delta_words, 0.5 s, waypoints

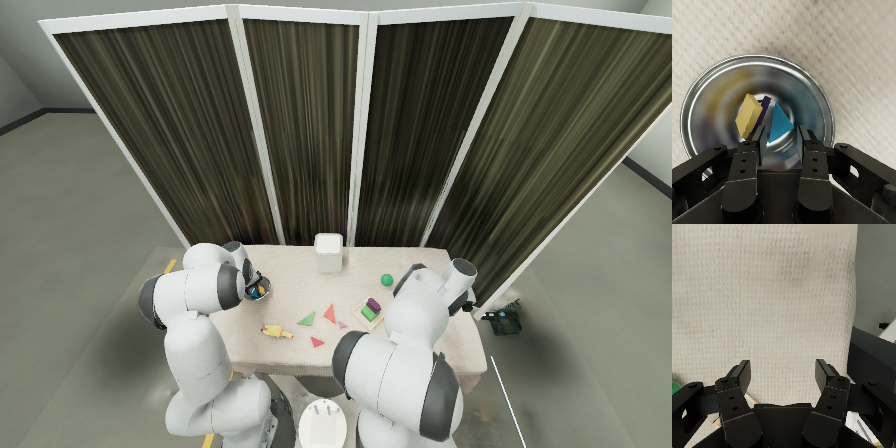R 375 954 428, -1 100 0, -5 0 -100, 61. L -410 1096 620, 0 100 0, -71 0 -70, 30. Camera 1147, 0 72 69, 100 0 0

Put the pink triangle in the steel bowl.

R right 0 L right 1 up 1 away 1 tipaway 0 open 1
